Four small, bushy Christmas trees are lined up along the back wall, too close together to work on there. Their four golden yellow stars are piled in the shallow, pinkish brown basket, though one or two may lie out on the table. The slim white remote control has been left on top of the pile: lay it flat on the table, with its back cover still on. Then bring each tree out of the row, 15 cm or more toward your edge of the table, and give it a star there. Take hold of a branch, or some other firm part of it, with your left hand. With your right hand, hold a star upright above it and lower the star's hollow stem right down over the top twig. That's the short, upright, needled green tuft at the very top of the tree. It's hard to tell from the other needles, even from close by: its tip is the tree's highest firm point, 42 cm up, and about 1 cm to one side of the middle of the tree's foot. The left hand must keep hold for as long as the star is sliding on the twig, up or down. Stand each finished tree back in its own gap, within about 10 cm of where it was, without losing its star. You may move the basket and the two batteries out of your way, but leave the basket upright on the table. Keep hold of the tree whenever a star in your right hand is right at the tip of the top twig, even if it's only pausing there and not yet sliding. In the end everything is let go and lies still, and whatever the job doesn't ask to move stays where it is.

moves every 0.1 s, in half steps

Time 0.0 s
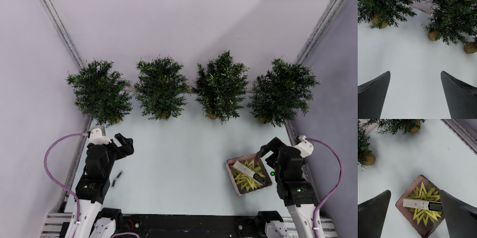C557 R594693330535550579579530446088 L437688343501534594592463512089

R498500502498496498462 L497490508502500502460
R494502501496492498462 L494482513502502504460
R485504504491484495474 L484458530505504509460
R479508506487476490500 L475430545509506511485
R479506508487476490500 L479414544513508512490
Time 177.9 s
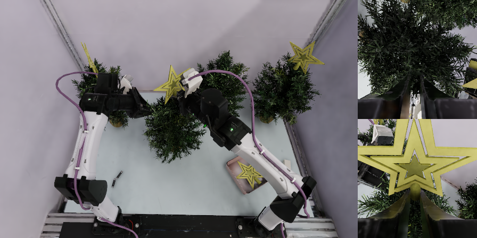C557 R493640364436509576577497564018 L473660362570557543560421508013

R480462484513488512490
R480458482513488512490
R480458482513488512490
R482456482513488512490
R482458482513488512490
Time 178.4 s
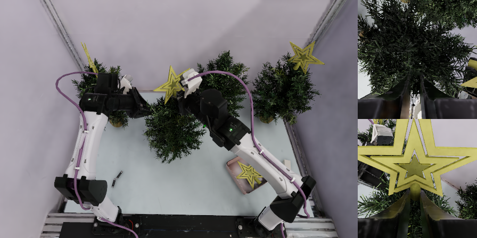C557 R493641365436509576576496565018 L473660362570557543560421507013

R482458482511488511490
R484462482511490511490
R486466482509490509490
R488470483507492509490
R490476483503492506490
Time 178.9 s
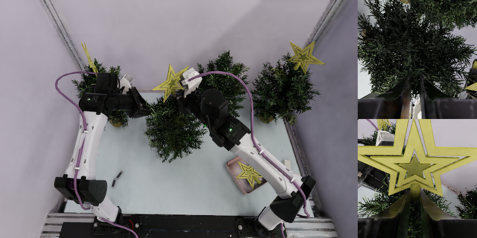C557 R492638365434504575575496566018 L473660362570557543560420507012

R492480485501494506490
R494486485502496504490
R495488487
R497488488
R497492492 L500504500
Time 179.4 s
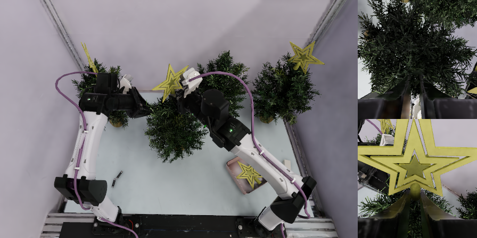C557 R491636363433501574574496567018 L473660362571556542560420507012

R497496494 L500506502
R504506500 L498506502
R529520531495514493490 L496504502
R541526549493522491490 L494504503
R537526545493522491490 L496504504
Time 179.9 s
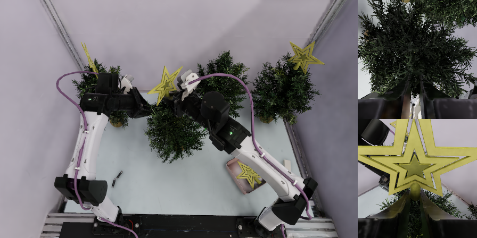C557 R487633359427498568568498573018 L474660362570557542561421507012

R526524533495518491490 L496502502
R514520520495512493490
R507514513497508494490
R503510508
R499506508
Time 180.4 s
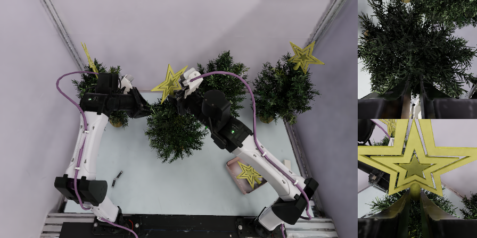C557 R491634361431501572572498569018 L474660362570557542561421507012

R495510507
R493510505
R496508502
hold
R500496498
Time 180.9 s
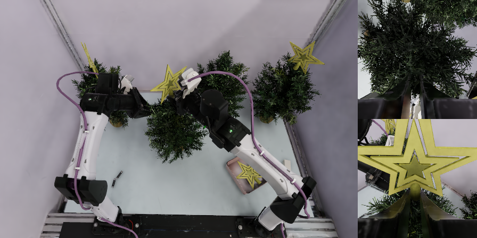C557 R490636362432503573573497568018 L474660362570557542561421507012

R500496498
R500496498
R500496498
R500496498
R500496498
R500496498
R500496498
R500496498
R500492500
R500488500
R500482498
R498478496502500500490
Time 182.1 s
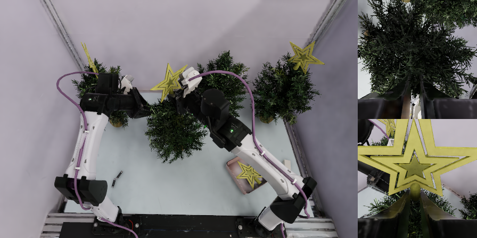C557 R490633362432501573573497568018 L474661362570557542561421507012

R497490492501500494490
R493506487499500490490
R493516489497500490490
R491522487497500488490
R490520481497500488490
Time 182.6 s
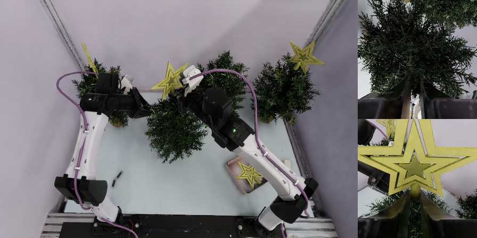C557 R491632361432501573573494568018 L474661362570557542561421507012

R490518481497498490490
R492514483497500492490
R496510485499500494490
R497508488
R495506487
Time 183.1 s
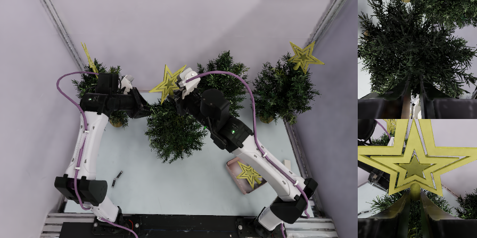C557 R490633360432504573573492568018 L474661362570557542561421507012

R497506488
R497506488
R497506490
R501504492
R502504496
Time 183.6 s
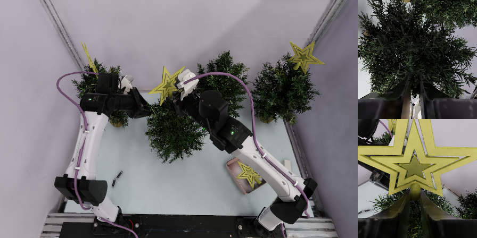C557 R489634359431505573572491569018 L474661362570557542561421507012

R504502496
R502500496
hold
hold
hold
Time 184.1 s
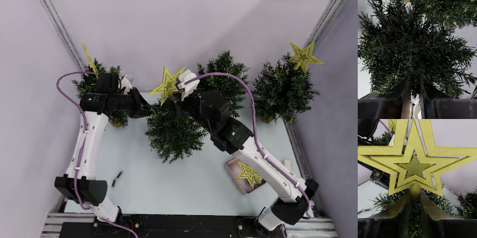C557 R490634358432505573572491568018 L474661362570557542561421507012

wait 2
R498506502
R498510502
R498516502
R498516502
R500514500504500504490
R500508500505500507490
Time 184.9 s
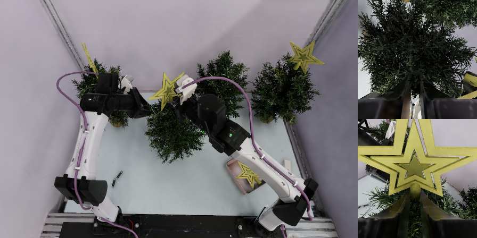C557 R490641358432510573572491569018 L474661362570557542561421507012

R500504502507500509490
R500498502509500509490
R500494504509500509490
R500490504509500509490
R500490504507500509490
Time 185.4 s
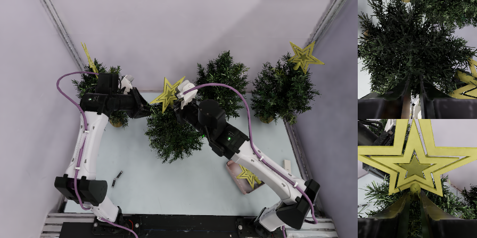C557 R490645358432508573572491569018 L474661362570557542561421507012

R500496504505500507490
R500502504504500504490
R500504504
R500502504
R500502504
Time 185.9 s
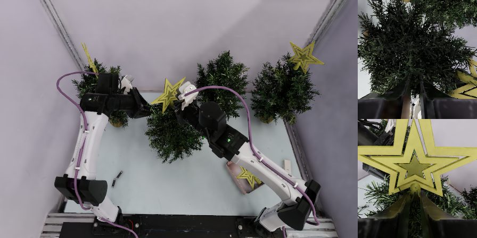C557 R490645358432506573572491568018 L474661362570557542561421507012

R500502504
R500502504
R500502504
R500502504
R500502504
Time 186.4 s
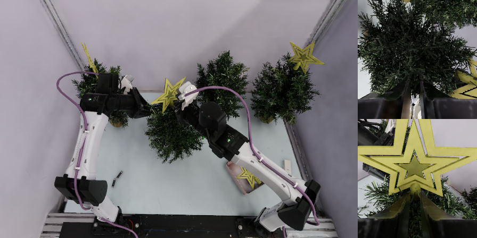C557 R490645358432505573572491568018 L474661362570557542561421507012

R500502504
R500504504
R500504504
R500504502
R498504502
R498504502
R500504502500500500518
R500504502500500500518
R498504502500500500516
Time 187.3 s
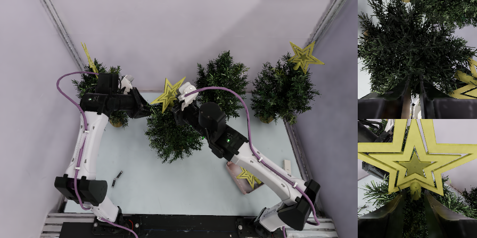C557 R490646358432505573572491568033 L474661362570557542561421507012

hold
R498494500
R500494502
R500494502
R502494498
R505494493
R521494476
R537494462
R564490453500504502500 L500496500
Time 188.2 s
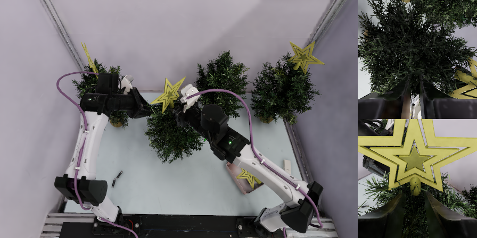C557 R493646356432504573572491568034 L474661362570557542561421507012

R584490453498508500500 L500492500
R572492466496508498500 L500492500
R578498491494516497500 L500486500
R583508515491522495500 L500480500
R589522530487526492500 L500476500
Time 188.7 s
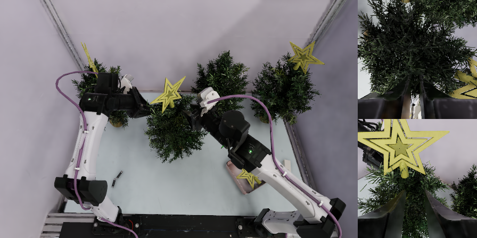C557 R506641352436502577577491564034 L474659362570557543560421506012

R590520542485530492500 L500480500
R585512548487530494500 L500492502
R580504553486532496500 L500500502492500501490
R562494541490524501500 L500502502492500501490
R553488550492526503500 L502502502492500501490
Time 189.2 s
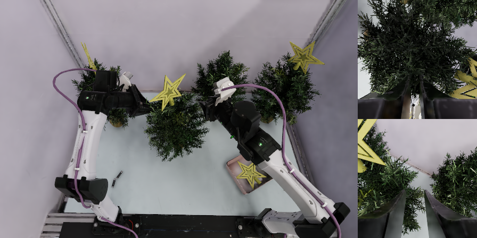C557 R521641361451507587587491549034 L474656362570556543560420505012

R548494560492526503500
R552496574492530501500
R545500564492526501500
R547496562494528503500
R547492562494528503500
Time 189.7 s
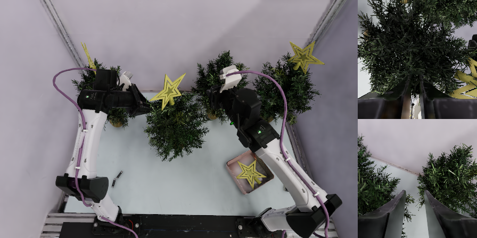C557 R529640373465508593593493536034 L474656362570557543561421506012

R556486575495532506500
R549492562496528504500
R549498562496528504500
R551500560496528504500
R557494569497530506500
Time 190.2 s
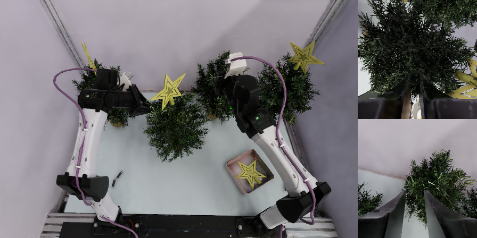C557 R537638387480507598598494520034 L474657362570558542561421508012

R553498560497528506500
R548504552495526506500
R538506541495522506500
R536502538497520506500
R534504534498518504500
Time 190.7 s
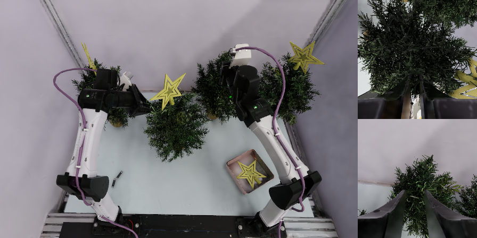C557 R545638396493506600600496507034 L474657362570558542561421508012

R531506528498516504500
R526504523498512504500
R518502516498510504500
R517498514498510504500
R517500514498510504500
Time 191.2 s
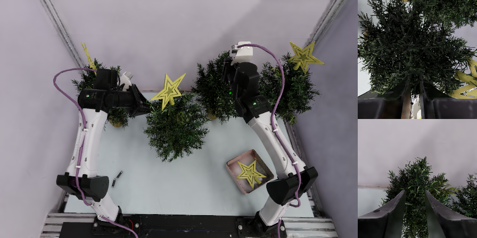C557 R548638400498506600600497502034 L474657362570558542561421508012

R516504516498510504500
R518508518496510504500
R516508516496508504500
R513506512498506502500
R511506505496504502500
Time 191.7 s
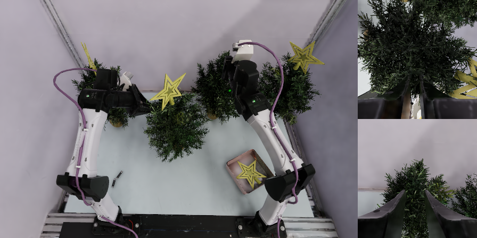C557 R549638402501506600600497499034 L474657362570558542561421508012

R508504501
R508504501
R508504501
R508504503
R506504503
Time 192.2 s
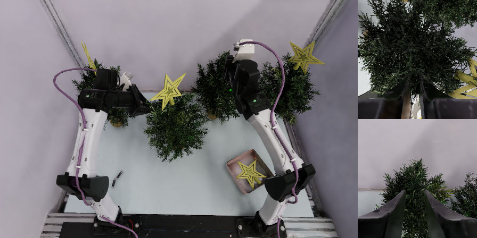C557 R550638403502506600600498498034 L474657362570558542561421508012

R502506502
R500506500
hold
hold
hold
R499500508 L498492500500500502490
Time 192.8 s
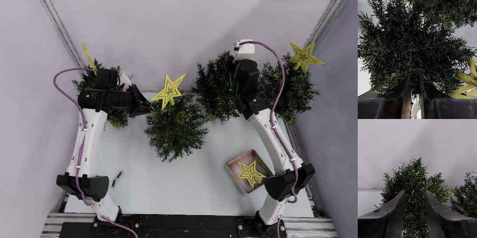C557 R550639403503507600600498497034 L474656362570558542561421508012

R498502518 L498484500500498504490
R498508538 L498472504499496508490
R498514554 L496470502494494513490
R499522558 L491482505490488513490
R500526556 L489498505486482513490
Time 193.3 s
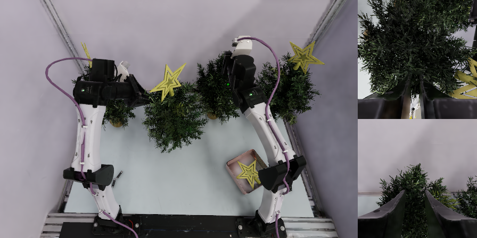C557 R551641411505507600600498495034 L473647366567556548563422505012

R497522540 L485514506485476510490
R495512530 L483510512487470509490
R492500515502494500500 L483502528493462505490
R491494507504494500500 L479490540502456504490
R492492503504494500500 L478484548506450503490
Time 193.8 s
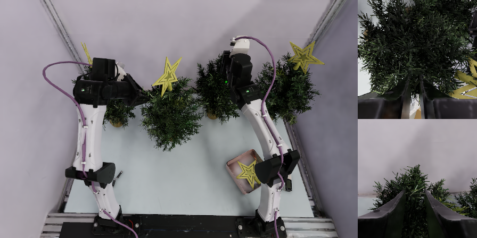C557 R552645416506508599600498494034 L470648369555562555562425522012

R492492501504494500500 L478476556512446501490
R492492501504494500500 L476472556516442502490
R492492501504494500500 L474462551520440500490
R494492501504494500466 L472450551522440499490
R496494502502496500466 L470442553525438497490
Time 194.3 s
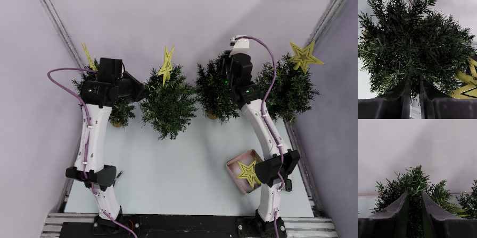C557 R551645416504508600600498496016 L468649378536563569554426539012

R498496502502498500478 L469442559527438497490
R498496500502500500491 L469442563527436497490
R498492500502500500491 L472450569527436497490
R500488500502500500491 L475464578525434497490
R500480500 L477488578520436498490
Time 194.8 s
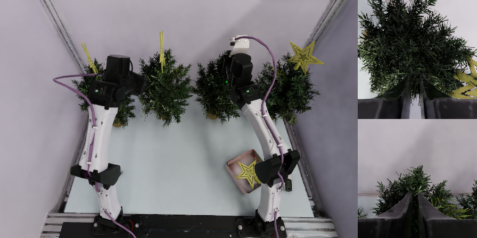C557 R551644416504508600600498496009 L467645386513558581539422549012

R500472500 L479500576518436498490
R500468498 L479496562518440498490
R500466496 L478492554520442498490
R503466492 L476484537520448500490
R503466490 L471478523520454502490
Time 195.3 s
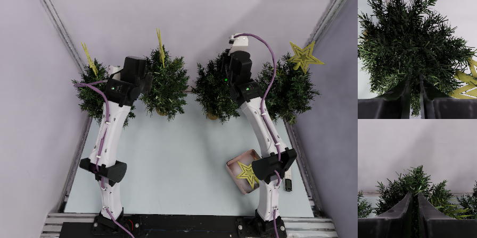C557 R550644418503510599600498497010 L468650393494557582525421557012

R503466490506502501491 L470474515518460502490
R503466490506502501491 L470474513516466504490
R505466491506502501491 L472478513515472506490
R503466492508502501491 L475478511513478506490
R503466492508502501491 L481494526513482508490
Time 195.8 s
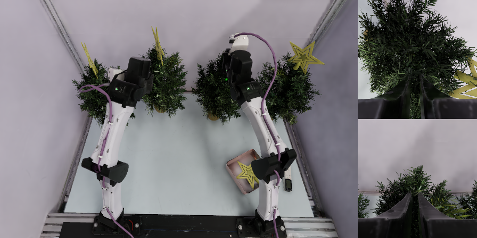C557 R550644417503511599600497497010 L467649393487555582519420557012

R503470494508502503491 L489508543513484508490
R504474496508502503491 L493524540509488507490
R502486498 L495528530507490505490
R500494500 L498524516504494504490
R500494500 L498504500504498502490
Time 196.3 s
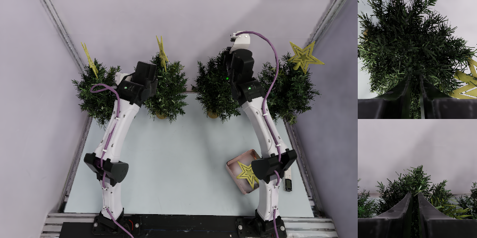C557 R550641417503509600600498497010 L469661398485561578520424562012

R502494500 L497476490506500499490
R502494500 L497482488504500498490
R502496500 L498488486502500500490
L496492483500500502490
L496498481498500502490
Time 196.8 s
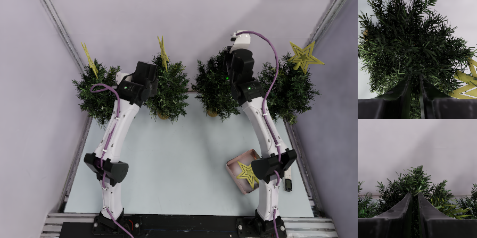C557 R550640417503507600600499497010 L470661397488561578520424562012

L498502480496502502490
R502498496 L498504480
R502494496 L498504480494502501490
R500494496 L501506478494502501490
R500494496 L500506480494502501490
R500494496 L498506480494502501490
R502494496 L498506480494502501490
R502494496 L498506480494502501490
R500494496 L498506480494502501490
R500494496 L498506480494502501490
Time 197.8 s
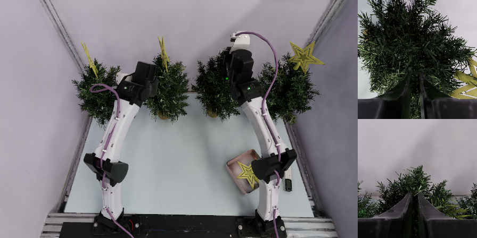C557 R550641417504508600600498497010 L470661397489562578520425562012

R500494496 L498506482494502501490
R502494496 L496506485
R500494496 L495506489
R500494496 L494506495497498506490
R500494496 L494506497499498506490
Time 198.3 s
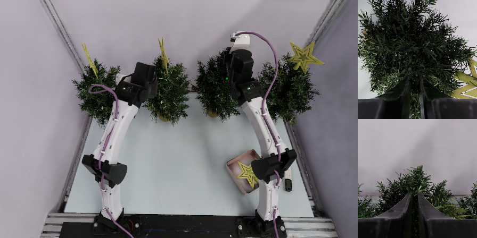C557 R550641417504508600600498497010 L471661395491563577520425564012

R500494496 L494506499499498506490
R500494496 L496506500499498506490
R500494496 L498504500
R502494496 L498504502
R502494496 L496504502
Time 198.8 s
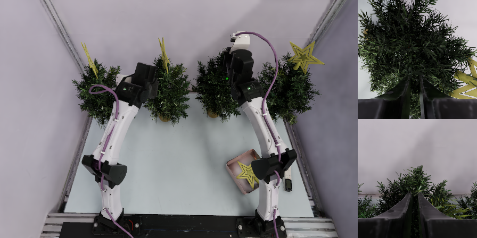C557 R550641417504508600600498497010 L471661394491563577520425563012

R500494498 L494504501
L494504501
R498504502 L494504501
R500506504 L494504501
R500506504 L494504501
R500498504 L486518500495498509527
R498490502498498498491 L478532499490494517527
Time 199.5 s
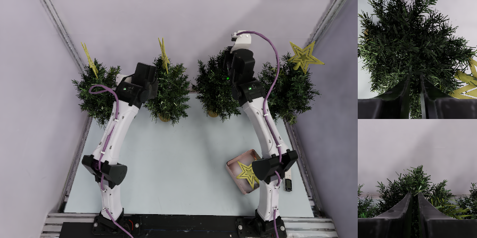C557 R551639416504507600600499497010 L470662394489564576521426564024

R500484498498494498491 L478528496490494515524
R500492502498492498491 L489516495493496509500
R500514504493486495491 L498492482
R502524500487480494491 L504474462
R506518485489472495491 L494458447499504506500
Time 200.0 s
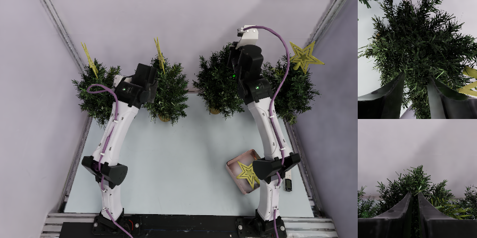C557 R553632413500505600600499500010 L469661389485566574525430567037

R506504466493466495491 L481450437501508510500
R500496466496470498491 L475462453501506508500
R493486453502466498491 L453460454502512514500
R486490448504462500491 L438466461501518522500
R483512456500464498491 L439482469499518524500
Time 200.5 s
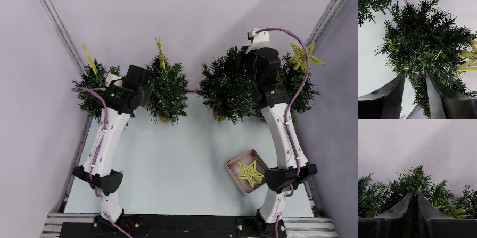C557 R556631404485508599599499515010 L463653379484564575537433565037

R482514450498462498491 L433482470501522524500
R478510447502460498491 L435484468501528524500
R475512451502462500491 L449482474504528521500
R471510438502462500491 L452472478510530519500
R464508431502460500491 L458470479512530519500
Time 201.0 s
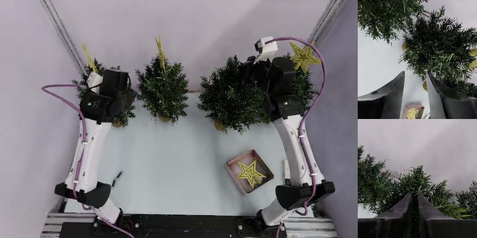C557 R555631391468509594595500532010 L449650369483563576555442560037

R465510440502462500491 L467478486510528517500
R461514435500462500491 L476476495513524512500
R457518435500464500491 L489480505513520506500
R456528441498466498491 L497486512512516501500
R449528438496464498491 L502488518510512499500
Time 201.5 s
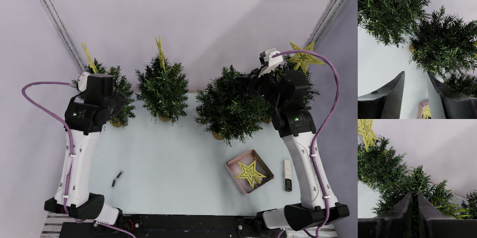C557 R551629375452507588588500548010 L444647364486560579567446552037

R445526439496464498491 L505490523510508497500
R442530447494466497491 L507492525509506495500
R428536445492464497491 L507494525509504493500
R420540447490462497491 L507492525509502493500
R424546457488466497491 L505492525509502493500
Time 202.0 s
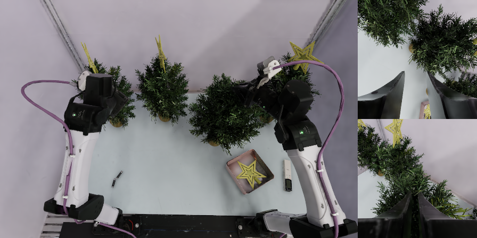C557 R542627362438504578578498562010 L444647364488559580568446549037

R418548460486466496491 L504492521507500493500
R414548464486466496491 L504494517505500494500
R422548475486472496491 L505498511
R418548479487472494491 L503500508
R417546483489474495491 L501504506
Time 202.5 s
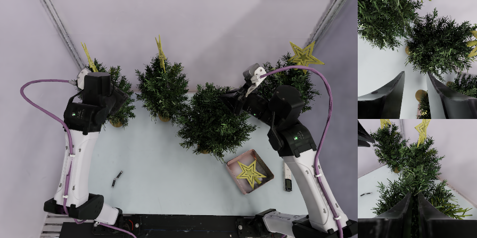C557 R530627353426504567567498574010 L444645366490556582567443547037

R419544489489476495491 L502506504
R422544497489478495491 L500506504
R438550511489484495491 L500506504
R447554520489488495491 L500506504
R461566524491492495491 L500504502
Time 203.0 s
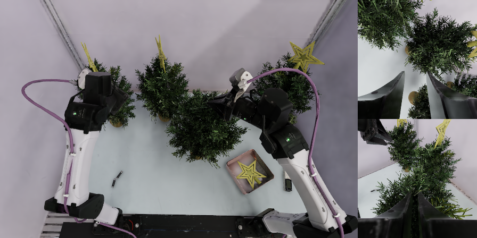C557 R521629349420505560560499580010 L444646367490557582567443548037

R467574524493494495491
R473578527493496495491
R478568520492496497491 L500498496
R483548512 L500498496
R483536508 L500498496
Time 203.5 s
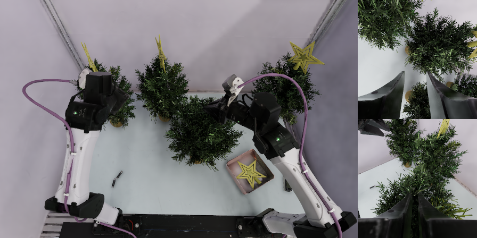C557 R519638351420509559559501581010 L444646367490557582567443548037

R483534508
R483538510 L500498496
R483540512
R483542510498496498491
R485538506500496500491
